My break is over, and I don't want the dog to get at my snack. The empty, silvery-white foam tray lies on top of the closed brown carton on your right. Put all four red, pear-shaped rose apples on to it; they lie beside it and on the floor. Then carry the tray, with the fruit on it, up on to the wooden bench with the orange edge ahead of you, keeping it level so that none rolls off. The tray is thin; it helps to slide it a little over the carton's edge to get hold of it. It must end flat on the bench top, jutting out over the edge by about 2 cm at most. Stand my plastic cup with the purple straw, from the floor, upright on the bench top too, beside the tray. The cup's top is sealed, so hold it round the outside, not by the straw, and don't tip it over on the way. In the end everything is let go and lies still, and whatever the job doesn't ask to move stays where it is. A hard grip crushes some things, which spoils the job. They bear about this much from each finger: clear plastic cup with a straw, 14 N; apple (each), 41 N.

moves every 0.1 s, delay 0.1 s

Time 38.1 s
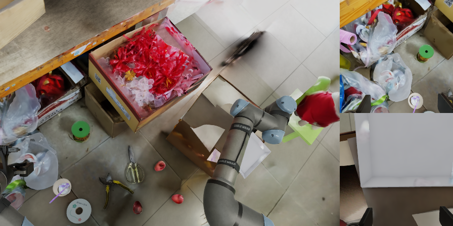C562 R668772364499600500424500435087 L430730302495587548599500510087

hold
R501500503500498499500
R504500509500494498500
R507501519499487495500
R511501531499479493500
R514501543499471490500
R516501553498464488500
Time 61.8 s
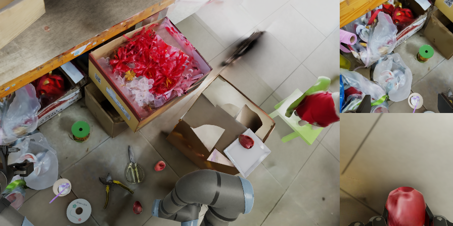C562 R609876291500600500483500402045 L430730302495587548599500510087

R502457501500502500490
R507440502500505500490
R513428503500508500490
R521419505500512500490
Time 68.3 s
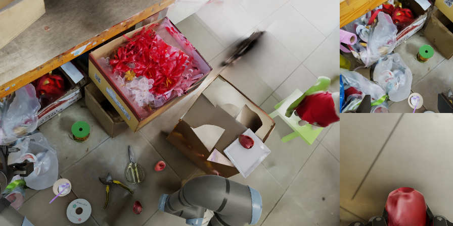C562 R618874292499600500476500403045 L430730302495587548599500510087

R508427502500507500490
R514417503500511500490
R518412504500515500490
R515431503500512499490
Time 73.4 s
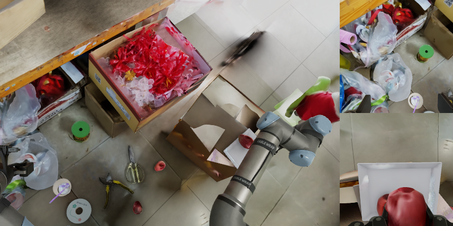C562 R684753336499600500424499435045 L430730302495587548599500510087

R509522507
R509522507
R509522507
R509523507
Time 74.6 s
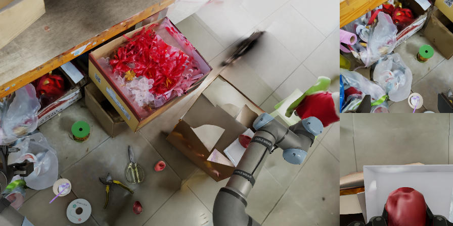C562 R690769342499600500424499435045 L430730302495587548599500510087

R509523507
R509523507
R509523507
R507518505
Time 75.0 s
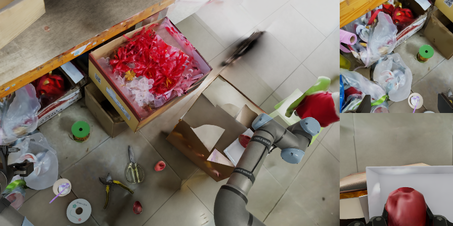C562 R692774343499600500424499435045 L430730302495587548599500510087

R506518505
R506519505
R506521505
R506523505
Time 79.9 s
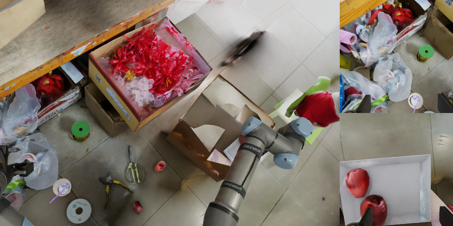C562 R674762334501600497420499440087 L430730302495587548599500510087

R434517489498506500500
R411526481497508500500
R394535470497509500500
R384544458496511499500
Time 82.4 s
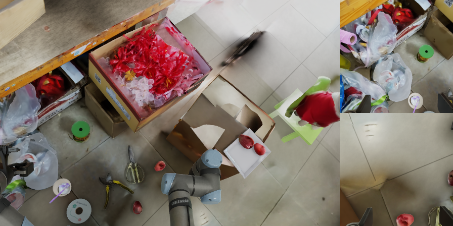C562 R603803303503599488407498462087 L430730302495587548599500510087

R423586506497508500500
R418590492496509499500
R410597477495510499500
R429576477496508499500
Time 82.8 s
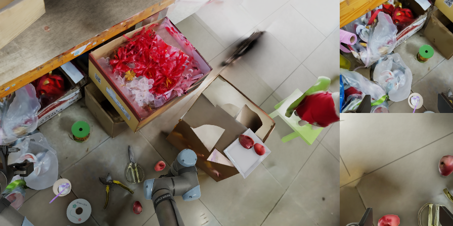C562 R581827306501599485405497470087 L430730302495587548599500510087

R432574465496508498500
R439567455496508498500
R443563447496508497500
R451556444496508497500
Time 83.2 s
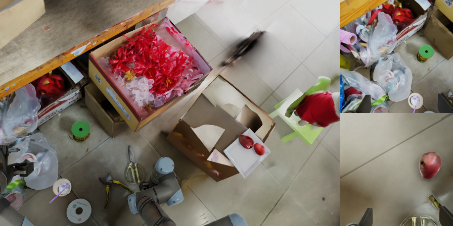C562 R566844300501598482403497476087 L430730302495587548599500510087

R462545448496507497500
R474532458497505497500
R484520472498503498500
R492511483
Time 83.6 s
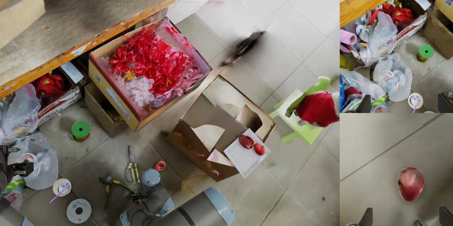C562 R554858285503598479402499482087 L430730302495587548599500510087

R496505492
R498503496
R499501498
hold
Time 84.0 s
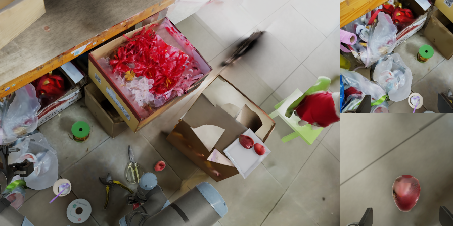C562 R553859282503598478401500483087 L430730302495587548599500510087

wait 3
R500503499499502500500
R500505498499504500500
R499510496498506500500
R498514495498508500500
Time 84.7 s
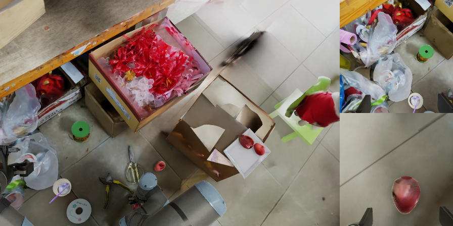C562 R553860282503597477401500485087 L430730302495587548599500510087

R498515494498507500500
R498517494498507500500
R498519493498506500500
R499521492499506500500
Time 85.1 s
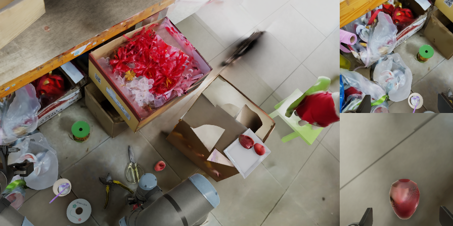C562 R552863280502597476401500490087 L430730302495587548599500510087

R499519493499505500500
R499520493499503500500
R499520494
R500521494
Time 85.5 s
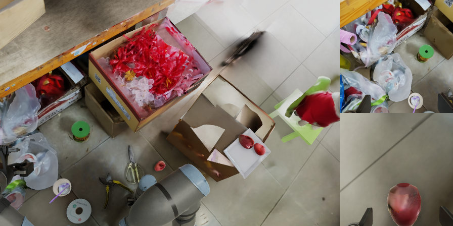C562 R552868279501597475400500494087 L430730302495587548599500510087

R500521494
R500520494
R500515496
R500510497
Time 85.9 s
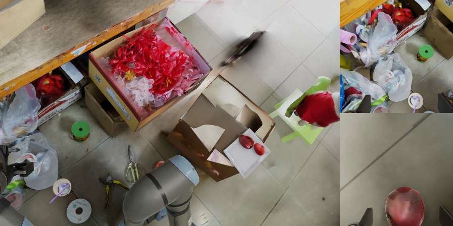C562 R552874277501597474400500495087 L430730302495587548599500510087

R500506498500501500460
R500503499500501500460
R500502500500500500460
R500501500
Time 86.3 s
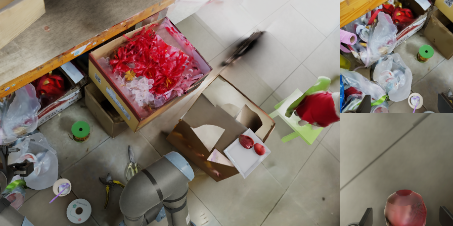C562 R552875277501597474400500495082 L430730302495587548599500510087

R500500500500500500460
R500500500500500500460
R500500500500500500460
R500500500500500500460
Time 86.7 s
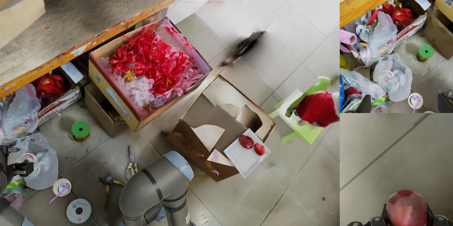C562 R552876277501597474400500495048 L430730302495587548599500510087

R500500500500500500460
R500500500500500500460
R500500500500500500460
hold
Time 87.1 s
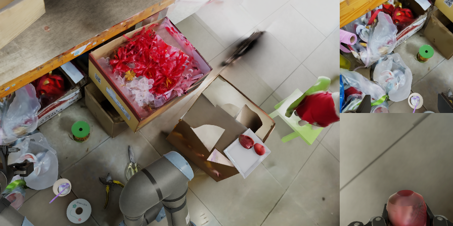C562 R552876277501597474400500495046 L430730302495587548599500510087

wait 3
R500493500
R500487500
R503470501
R505456502500499500490
R515442507500496500490
R525432510501494500490
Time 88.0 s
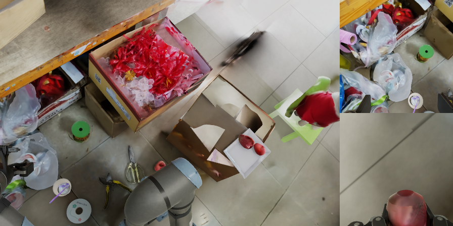C562 R552870277501597474400500495046 L430730302495587548599500510087

R539429516501491500490
R550427521501488500490
R543444517500490500490
R548445519500489500490
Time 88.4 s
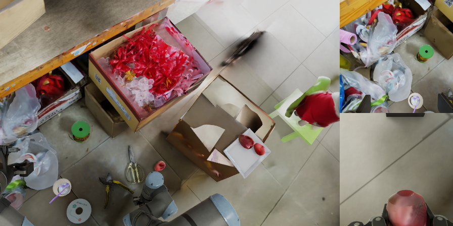C562 R560854281503597474401499488046 L430730302495587548599500510087

R552444520500488500490
R558440524500487500490
R563435526500485500490
R550448520500488500490
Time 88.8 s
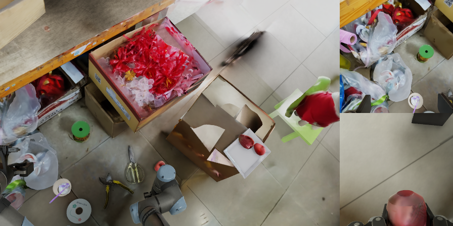C562 R572840286505597475402499478046 L430730302495587548599500510087

R552447520500488500490
R554445521500488500490
R559440524500486500490
R547452519500489500490
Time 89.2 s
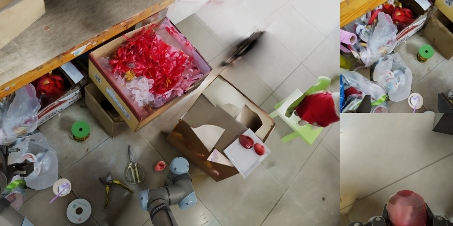C562 R584827292508597475405499468046 L430730302495587548599500510087

R550449520500488500490
R553446521500488499490
R559440524500486499490
R547451519501489499490
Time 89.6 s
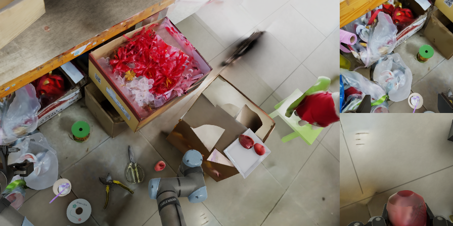C562 R595817297510597476408499460046 L430730302495587548599500510087

R550449521501488500490
R553446521500488500490
R558441524500486500490
R564436526500485500490
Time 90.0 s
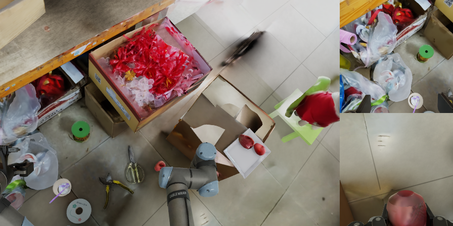C562 R607804303512597478413500450046 L430730302495587548599500510087

R550450520500489500490
R552449523500490500490
R553449526500491500490
R558446533500492500490
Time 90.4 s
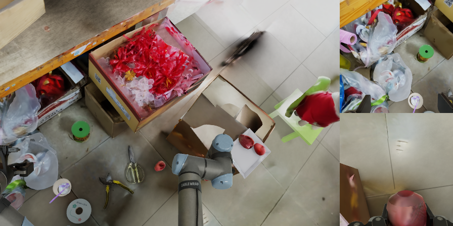C562 R621789310515597479420500440046 L430730302495587548599500510087

R563444539500494500490
R550457531500496500490
R551458534
R553458536
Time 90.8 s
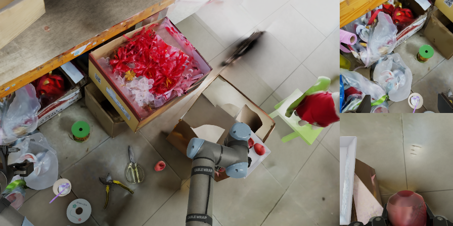C562 R634776319516597480423499436046 L430730302495587548599500510087

R555457539
R556456540
R547463534
R538470527
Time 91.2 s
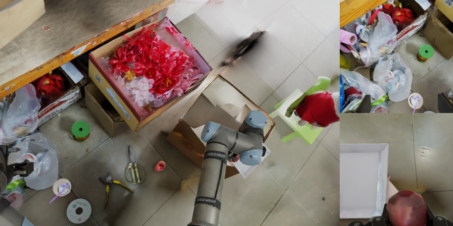C562 R646766329516597480424499435046 L430730302495587548599500510087

R525480518
R516488510
R509494505
R505497502
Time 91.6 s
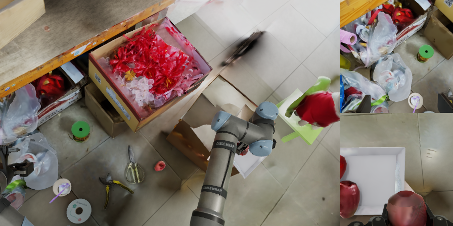C562 R653761334516597480424499435046 L430730302495587548599500510087

R503499501
hold
hold
hold
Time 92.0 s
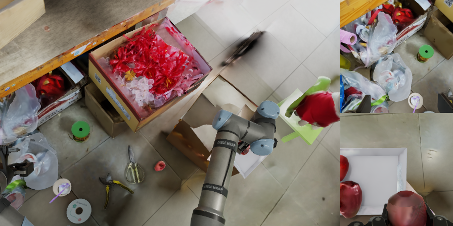C562 R654760335516597480424499436046 L430730302495587548599500510087

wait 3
R502505501
R504510502
R506516504
R507520505
R508521505
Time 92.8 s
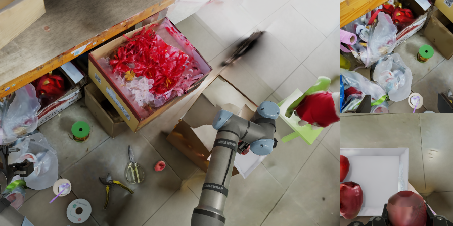C562 R655762335516597480424500436046 L430730302495587548599500510087

R509522506
R509523506
R508520505
R508521505
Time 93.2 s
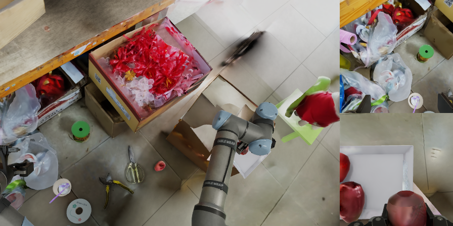C562 R657767337516597480424500436046 L430730302495587548599500510087

R508521505
R508522505
R509522505
R509523505
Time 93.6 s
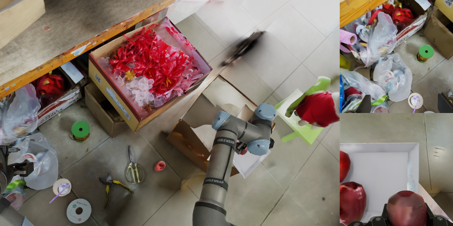C562 R659772338516597480424500436046 L430730302495587548599500510087

R509523505
R508521505
R508522505
R507522505
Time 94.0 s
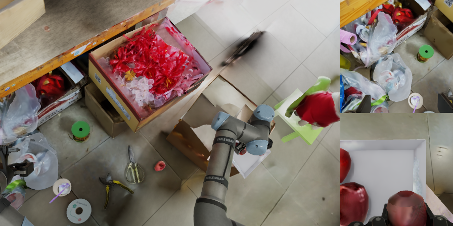C562 R661777339516597480424500436046 L430730302495587548599500510087

R507523504
R507523504
R505524503
R504524502
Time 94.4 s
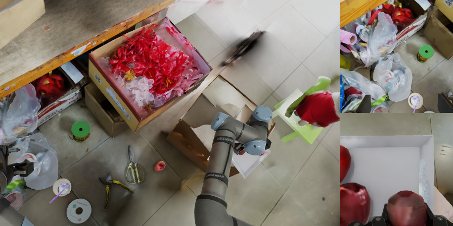C562 R662782341516597480424500436046 L430730302495587548599500510087

R502523501
R501521501
R500517500
R500513500
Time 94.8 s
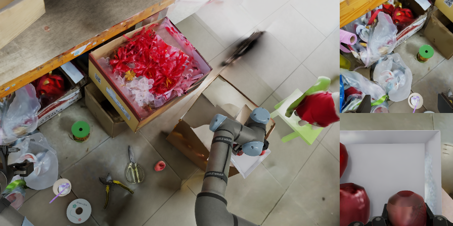C562 R663787341516597480424500436046 L430730302495587548599500510087

R500509500
R500506500
R500503500500500499518
R500502500500500499518
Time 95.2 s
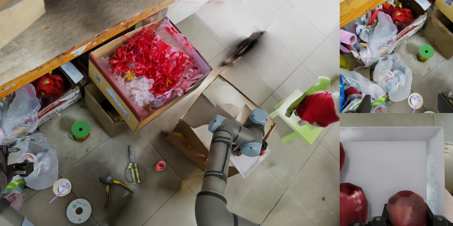C562 R663790341516597480424500436046 L430730302495587548599500510087

R500501500500500499518
R499500500500500500518
R499499500500500500518
hold
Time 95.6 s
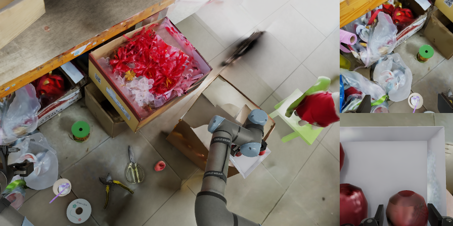C562 R663791341517597480424500436061 L430730302495587548599500510087

hold
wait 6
R500495501
R500490502
R496477502500501500500
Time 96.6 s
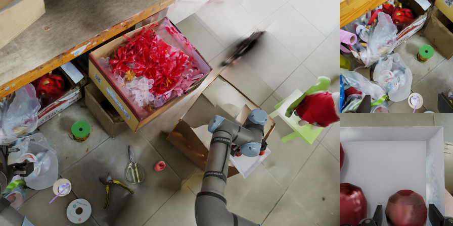C562 R663790341517597480424500436064 L430730302495587548599500510087

R492466501501502500500
R480455498502505500500
R470448494503508500500
R457446489505513499524
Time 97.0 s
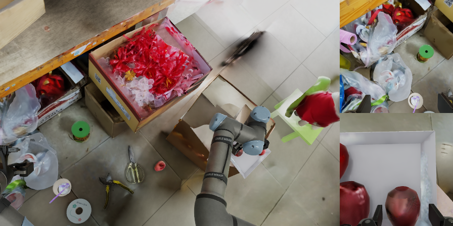C562 R661783341516597481422500437064 L430730302495587548599500510087

R446447484506517499524
R443453481506518499524
R443459480506518499524
R453468483505515499513
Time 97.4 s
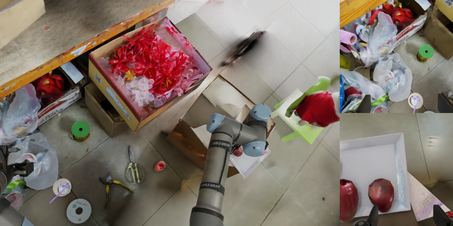C562 R652771338515597483416503445075 L430730302495587548599500510087

R463476486504512499500
R475485490503508500500
R485492494501504500500
R492497496
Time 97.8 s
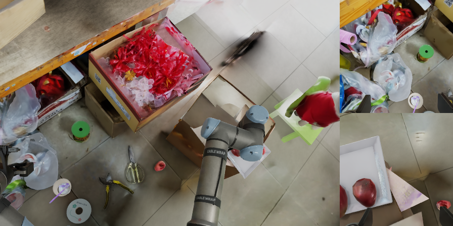C562 R640763334513598486410506457088 L430730302495587548599500510087

R496499498
R498501499
hold
hold
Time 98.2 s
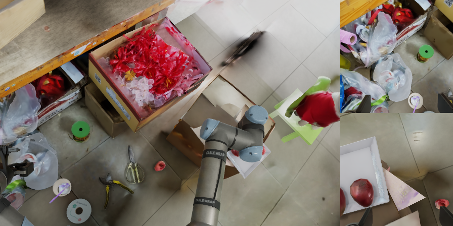C562 R639762333513598486410506458088 L430730302495587548599500510087

R497503500501501500500
R489508499502504499500
R477515499504509499500
R463524497506514498500
R450534494507519498500
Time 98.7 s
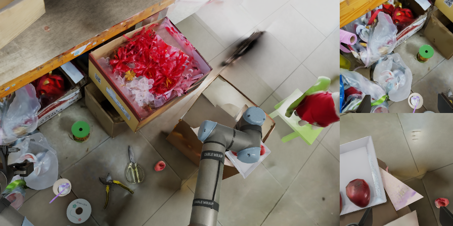C562 R636764333513598486408507461088 L430730302495587548599500510087

R439542489509522497500
R432549484510525498500
R429553478511527498500
R430555474511528499500
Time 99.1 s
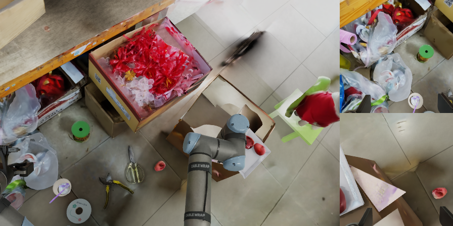C562 R623773330513599491403511478088 L430730302495587548599500510087

R435555470511527500500
R443551470509525500500
R453543472508521501500
R466533478506515501500
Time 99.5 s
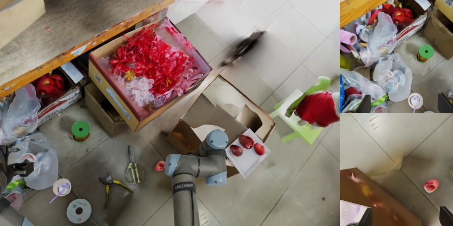C562 R609785324512599496401512498088 L430730302495587548599500510087

R478521486504510501500
R488512492502506500500
R494506496501503500500
R497503499
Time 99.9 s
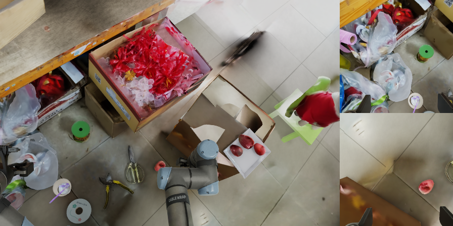C562 R601792318511599499401511512088 L430730302495587548599500510087

hold
hold
R500503503501501500500
R498512510501504499500
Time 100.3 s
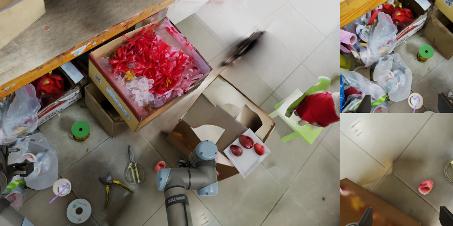C562 R600793318511599499401511513088 L430730302495587548599500510087

R494527519503508498500
R490545529504513498500
R484562537506518497500
R479578541507522497500
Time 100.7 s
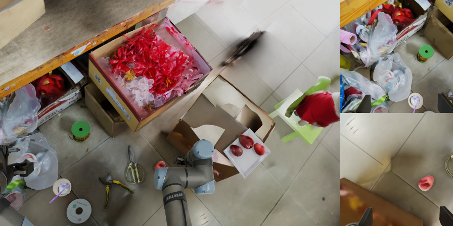C562 R599797321512599501402511517088 L430730302495587548599500510087

R475590542509526497500
R471599538510529497500
R469604531511531497500
R468604523512532498500
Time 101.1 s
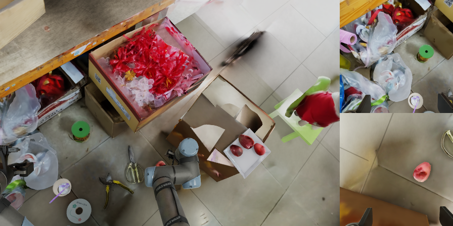C562 R592819332515599505409511539088 L430730302495587548599500510087

R468600514512532498500
R471592505512530499500
R474582498512528500500
R478569494511525500500
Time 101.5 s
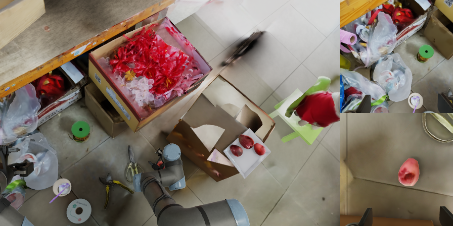C562 R584843336518598511422507563088 L430730302495587548599500510087

R483555492509520501500
R488539493507515501500
R493525494504509500500
R496515496502505500500
